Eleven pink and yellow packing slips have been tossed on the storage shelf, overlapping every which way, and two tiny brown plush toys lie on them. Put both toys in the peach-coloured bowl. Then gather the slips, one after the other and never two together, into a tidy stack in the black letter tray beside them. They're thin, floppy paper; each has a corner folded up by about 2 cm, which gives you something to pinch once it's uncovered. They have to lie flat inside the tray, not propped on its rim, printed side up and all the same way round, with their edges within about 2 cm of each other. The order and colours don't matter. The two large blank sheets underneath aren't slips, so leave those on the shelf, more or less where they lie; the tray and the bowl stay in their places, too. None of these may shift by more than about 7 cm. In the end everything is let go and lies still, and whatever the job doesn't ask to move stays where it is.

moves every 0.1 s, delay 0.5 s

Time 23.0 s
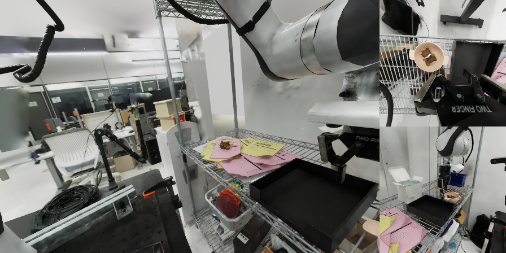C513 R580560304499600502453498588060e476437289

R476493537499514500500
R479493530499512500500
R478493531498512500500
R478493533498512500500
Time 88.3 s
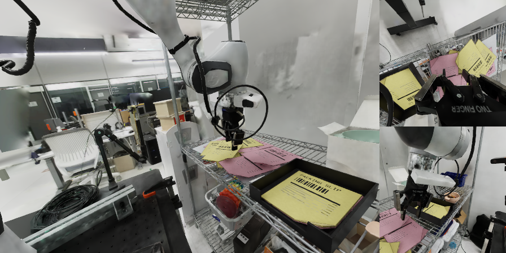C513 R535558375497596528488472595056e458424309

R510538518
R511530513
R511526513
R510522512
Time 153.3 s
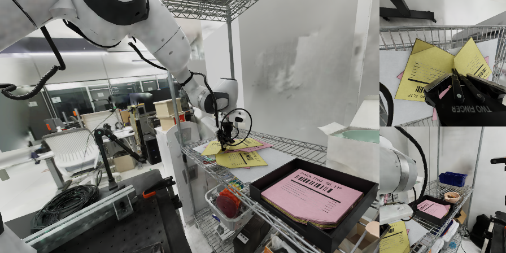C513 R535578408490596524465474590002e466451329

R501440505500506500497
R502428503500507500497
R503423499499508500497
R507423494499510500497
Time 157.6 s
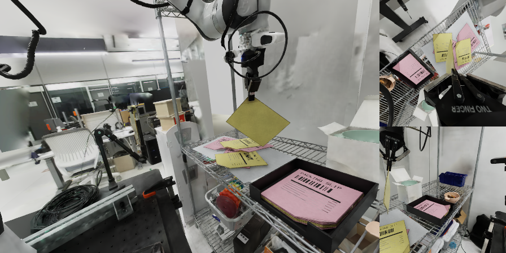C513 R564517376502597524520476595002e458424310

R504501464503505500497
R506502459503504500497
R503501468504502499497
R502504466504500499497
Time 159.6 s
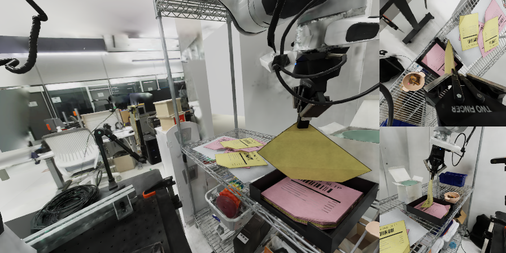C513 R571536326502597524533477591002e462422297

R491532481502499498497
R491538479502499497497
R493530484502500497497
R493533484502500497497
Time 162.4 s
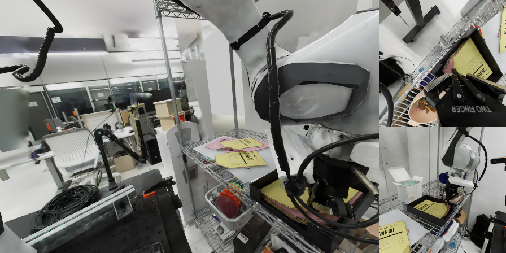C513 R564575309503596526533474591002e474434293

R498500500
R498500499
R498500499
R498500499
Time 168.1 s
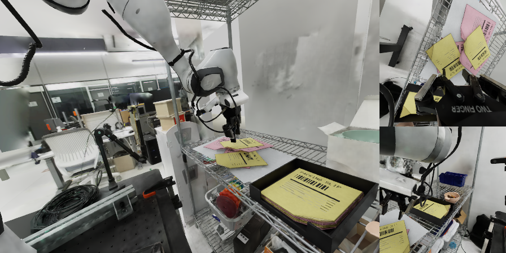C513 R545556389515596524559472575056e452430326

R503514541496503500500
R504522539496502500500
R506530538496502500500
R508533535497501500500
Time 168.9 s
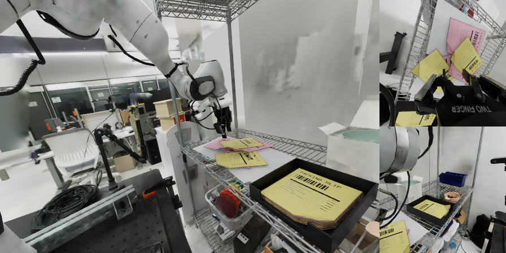C513 R542560411517596523563471572056e450440336

R509527512
R508523511
R507521510
R505520509
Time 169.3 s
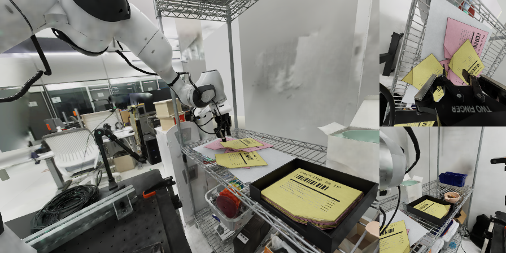C513 R544569416518596522563472572056e452448340

R504520509
R502518509
R502518509
R501518509
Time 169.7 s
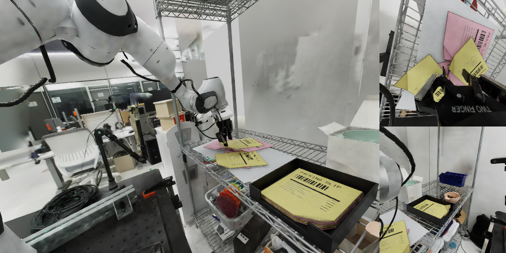C513 R546574417518596521563472573056e454454342

R501517508
R501514508
R500512507
R500510507
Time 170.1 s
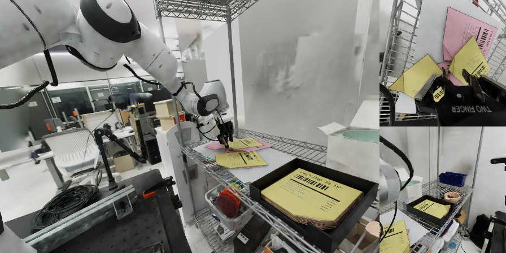C513 R547577418518596521563472573056e454457342

R499509506
R499509506
R500508506
R502505505
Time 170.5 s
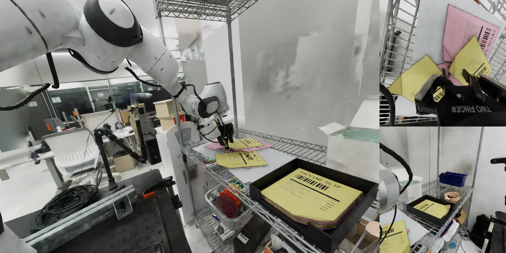C513 R547579419518596521563472573056e455459342

R502502503
R501500502
hold
R499498500
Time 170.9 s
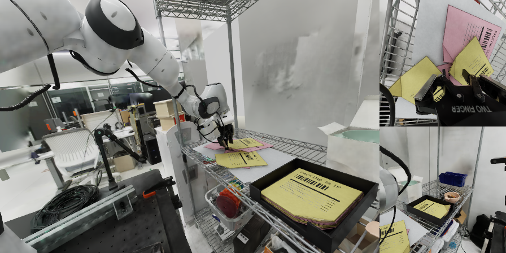C513 R546581420517596520564474572056e456461343

R499498499
R499499499
R499499498
R499499498
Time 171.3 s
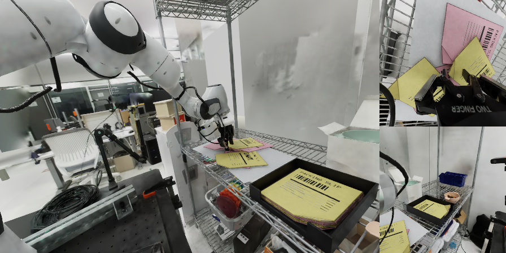C513 R547582420517596520564474572056e456463343

R499499498
R499499498
R499499499
R498499499
R498499499
R498499499
R498499499
R498499499
R498499499
R498499499
R498499499500500500460
R499499499500500500460
R499498499500500500460
R500499500500500499460
R500499500500499499465
R500500500500499499474
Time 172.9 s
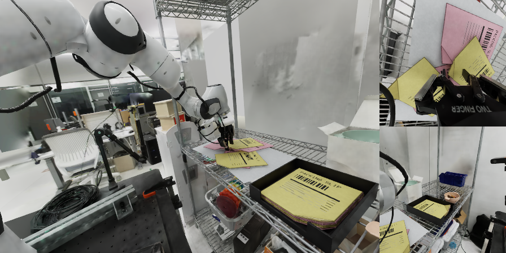C513 R547582420517597520564474572054e456463343

R501500500500500499484
R501500500500500499493
hold
hold
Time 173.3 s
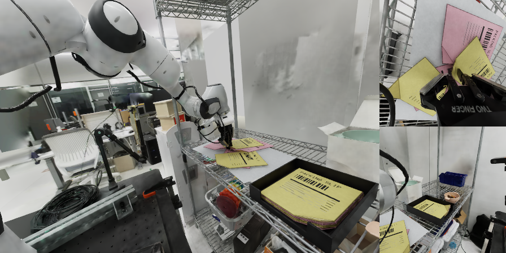C513 R547581420517597520564474572012e456462343

hold
hold
R503488501500499500497
R504476502500498500497
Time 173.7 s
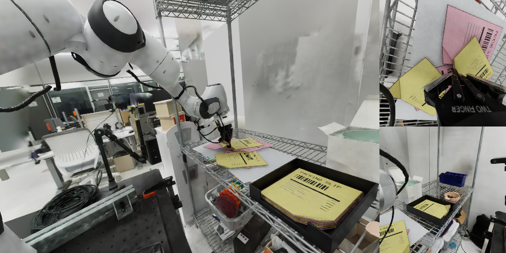C513 R546581420517597520564474572002e456462343

R507454502500496500497
R507437500499494501497
R506425495499493502497
R506420490499493502497
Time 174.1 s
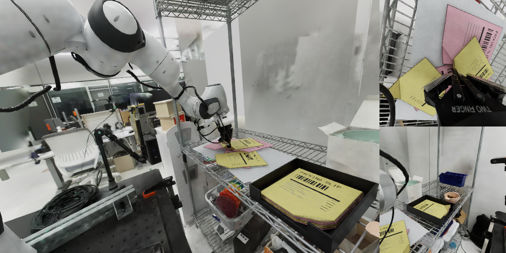C513 R546581420517596520564474572002e456461342

R505420484499490503497
R505423479499488503497
R505426474498485503497
R506428471499483503497
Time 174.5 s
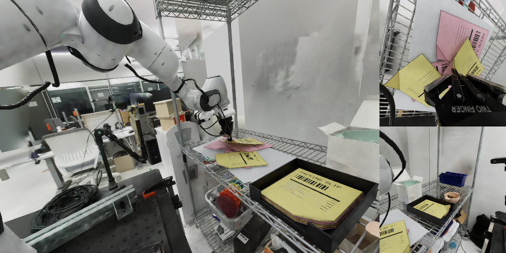C513 R551563422519596522559471575002e455453340

R505433470499482503497
R504438471500483503497
R503447474500485502497
R502456477500486502497
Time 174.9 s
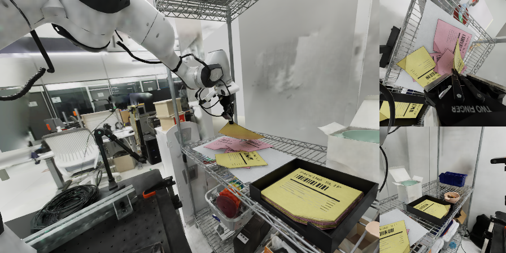C513 R554542418516596523552472581002e454442334

R499473486500490502497
R497487493500494502497
R497497498499497502497
R497502500499498502497
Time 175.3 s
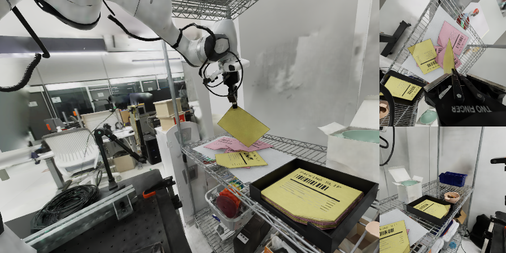C513 R557522410512596525539473588002e454433327

R498502501
hold
hold
R503499500
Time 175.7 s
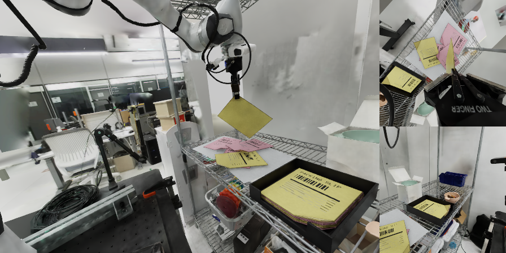C513 R557515406510596525532473591002e453429323

R503498501
R503498502
R503499503
R502500503
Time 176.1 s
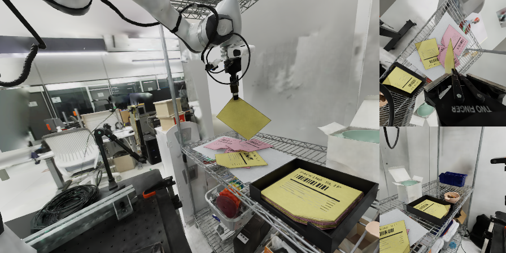C513 R556516406509597525532474591002e453429323

R502502502
R502503501
R502503500
R501502500
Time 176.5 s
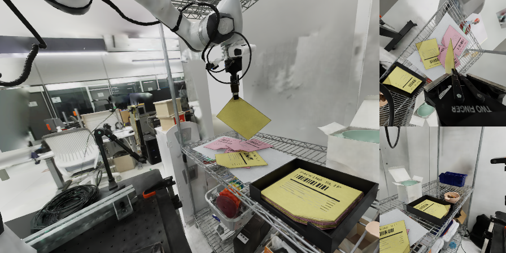C513 R556515405508596525532474591002e454429323

hold
hold
hold
hold
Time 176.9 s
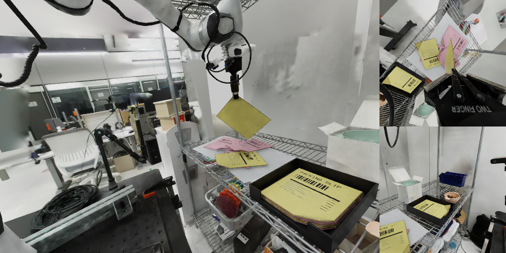C513 R557515406508597525532474591002e454429323

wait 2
R505499485
R509499471
R508499471
R507499463
R504499459
R503498454
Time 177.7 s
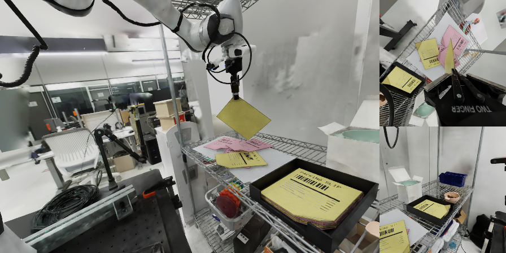C513 R557515406508597525532474591002e455430323

R499497463
R499497462
R499498461502498500497
R501499456503498500497
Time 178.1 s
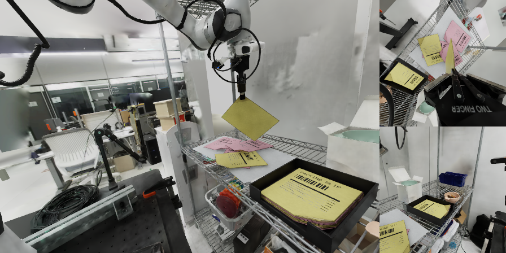C513 R563516395508597524532475591002e456428319

R499499466503499500497
R499499464503500500497
R499499463503500500497
R500500459503499500497
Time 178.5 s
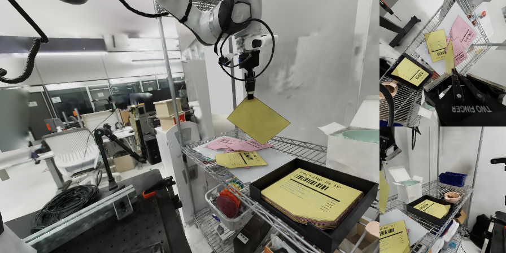C513 R566516385508597523532476592002e457426316

R498499468503499500497
R499500466504500500497
R499501464504500500497
R500502459503500500497
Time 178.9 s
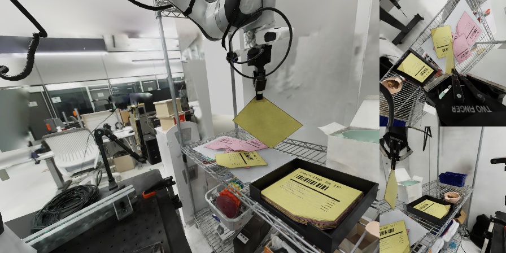C513 R569516373508597522531476592002e457424312

R498501467503500500497
R497503467503500500497
R496505466504500500497
R497508460503500499497
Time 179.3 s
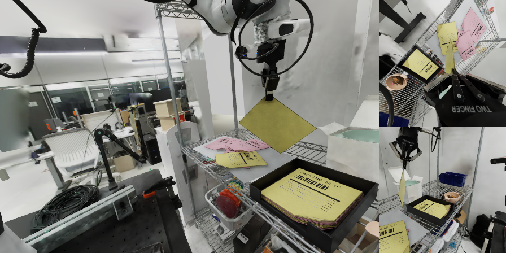C513 R572517362507597523531476592002e458423308

R496506469503500499497
R493511469503500499497
R490516471504500499497
R488522467503500499497
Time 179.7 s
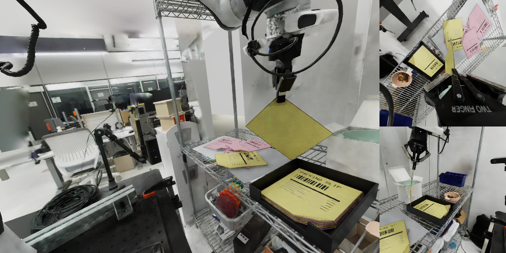C513 R574519351507597523531476592002e459422305

R488517474503501499497
R487519473503501499497
R485521473503501499497
R484526470503500498497
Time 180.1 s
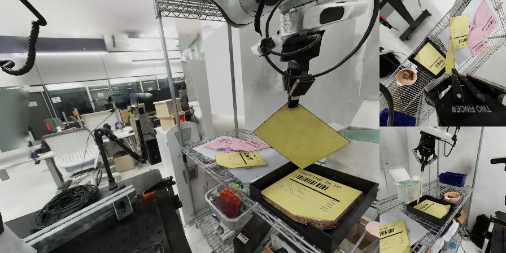C513 R575523341506597523530476592002e460421302

R485520476503500498497
R485522477503500498497
R484525478503501499497
R483530475503501499497
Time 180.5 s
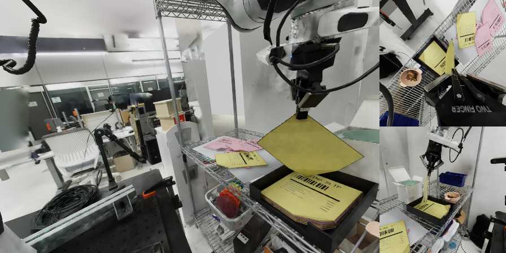C513 R574530332506597523531476592002e460421300

R486524481
R487528482
R489532483
R489538482
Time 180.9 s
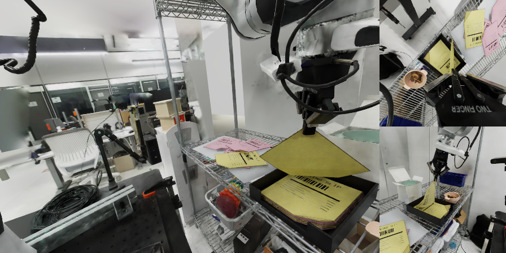C513 R571539323506597524530476592002e461421298

R491531485
R492534486
R493535487
R493534489
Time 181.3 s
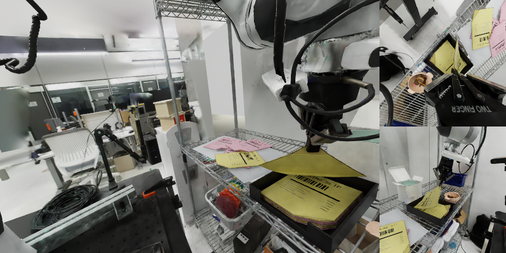C513 R568547316506597524530475592002e463423296

R494534489
R495531491
R496526493
R497520495
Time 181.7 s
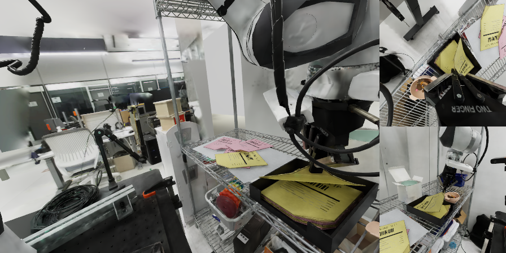C513 R566557312505597525530475592002e466426295

R498516496
R499513497
R500511498
R500511498
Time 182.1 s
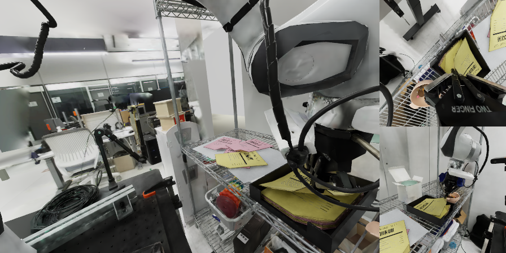C513 R565567309505597525530475592002e470429295

R500510498
R501510498
R501510498
R502508498
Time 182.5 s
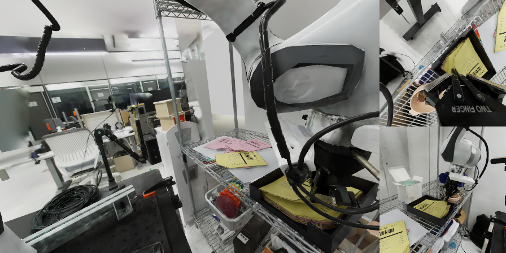C513 R564571309505597525530475592002e471431295

R502505498
R503503498
R503501499
R503501499
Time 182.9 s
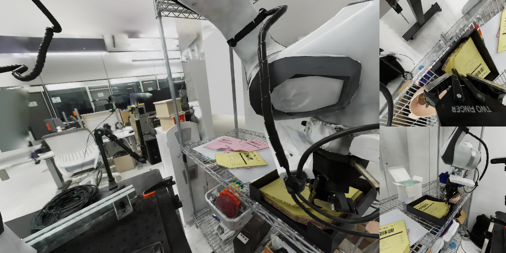C513 R563573308505597525530475592002e472432295

R503501499
R502501499
hold
hold
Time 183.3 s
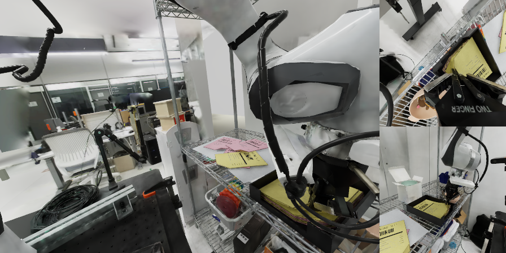C513 R564574308505597525530475592002e473433295

hold
hold
hold
hold
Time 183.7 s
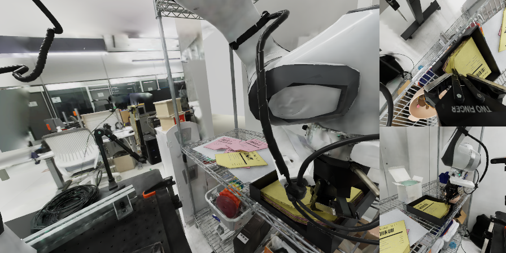C513 R564574308507596526531473591002e473433294

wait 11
R499499500500500500540
R499499500500500500540
R499498500500500500540
R499498500500500500532
R500498500500500500523
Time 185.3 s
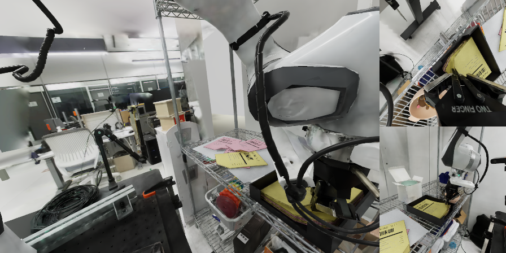C513 R564574308507596526531473591003e473433294

R500498500500500500514
R500498500500500500505
R499498500
R499482500
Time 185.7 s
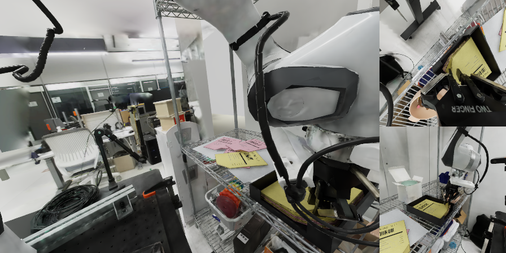C513 R564574308507596526531473591030e473433294

R499466500
R498451510499501500500
R494443521499503501500
R490456534499504502511
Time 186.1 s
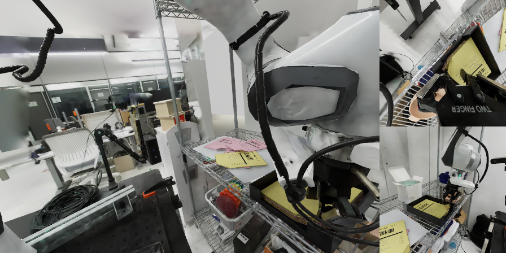C513 R564574308507596526531473591045e472432294

R487473543499504503511
R486489545498504503510
R489500532497504504500
R493503530497504503500
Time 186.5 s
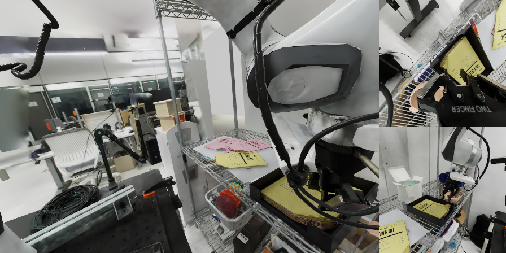C513 R566564310510596527531472591045e469428295

R497503531497504502500
R498502536497505501500
R501503530497504500500
R502503534497504500500
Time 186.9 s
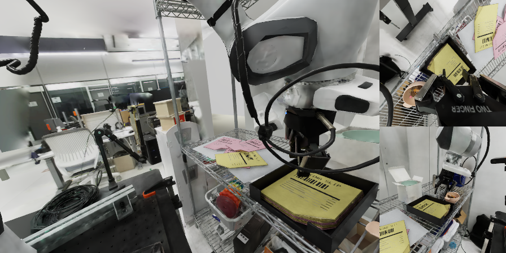C513 R563556325510596528533471590056e463423298

R503504536497504500500
R504505540497505500500
R506506533497504500500
R507508536497504500500
